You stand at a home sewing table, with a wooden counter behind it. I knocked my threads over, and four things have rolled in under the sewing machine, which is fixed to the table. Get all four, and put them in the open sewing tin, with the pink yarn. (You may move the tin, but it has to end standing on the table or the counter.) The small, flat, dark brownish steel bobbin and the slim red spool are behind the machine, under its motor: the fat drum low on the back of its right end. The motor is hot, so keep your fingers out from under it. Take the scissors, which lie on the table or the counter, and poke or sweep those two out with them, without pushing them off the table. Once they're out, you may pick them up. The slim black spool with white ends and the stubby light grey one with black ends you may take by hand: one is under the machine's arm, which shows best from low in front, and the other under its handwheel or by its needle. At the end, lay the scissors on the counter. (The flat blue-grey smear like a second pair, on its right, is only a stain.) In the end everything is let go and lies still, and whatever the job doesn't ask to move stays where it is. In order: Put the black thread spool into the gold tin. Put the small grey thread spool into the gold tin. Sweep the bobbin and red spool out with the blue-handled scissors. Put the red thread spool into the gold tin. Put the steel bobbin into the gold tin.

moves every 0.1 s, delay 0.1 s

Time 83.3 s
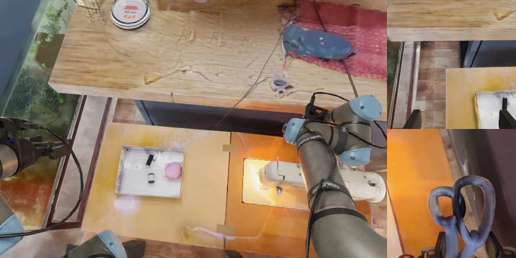C569 R603734329478597509539501592048 L399661305507584553599500486087

R545513491498524496490
R544514490498528496490
R538514490497530496490
R533513491497529497490
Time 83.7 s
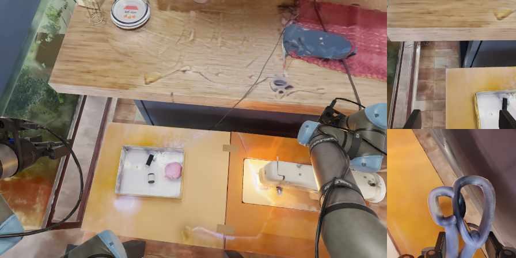C569 R619739325486598512567500574048 L399661305507584553599500486087

R528512492497529498490
R528512492497529498490
R524510493497525498490
R521508494497522498490
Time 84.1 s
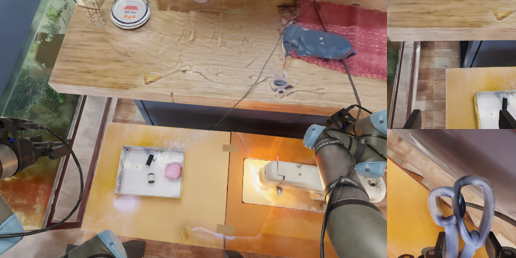C569 R628743322494599512589500546047 L399661305507584553599500486087

R512504497499512499490
R505502499499506500490
hold
hold
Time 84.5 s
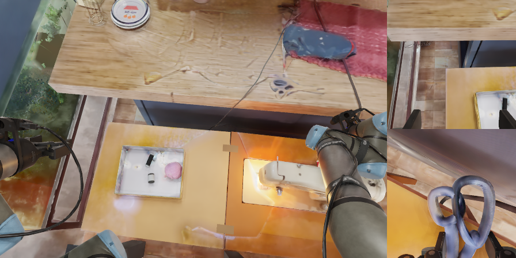C569 R631744322495599511593500536047 L399661305507584553599500486087

hold
hold
R502500501500505500490
R503500502501511500490
R503500503501516500490
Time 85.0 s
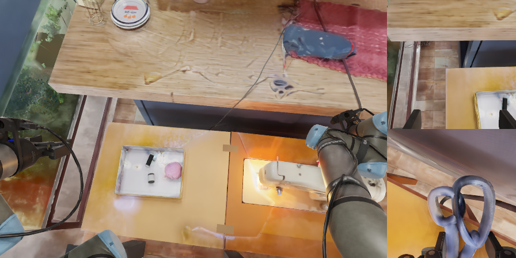C569 R632744322496599511595500531047 L399661305507584553599500486087

R501500502500518500490
R498500501499517500490
R496500501500515500490
R494500500500513500490
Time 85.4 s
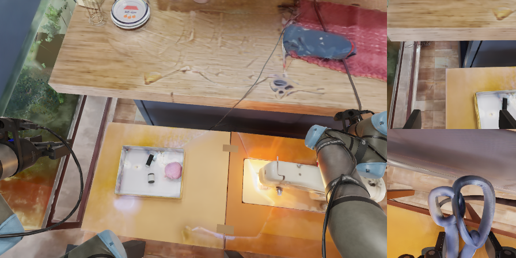C569 R632744323498599512599500512047 L399661305507584553599500486087

R493499500500513500490
R491499499500512500490
R491499499500512499490
R490499499500510499490
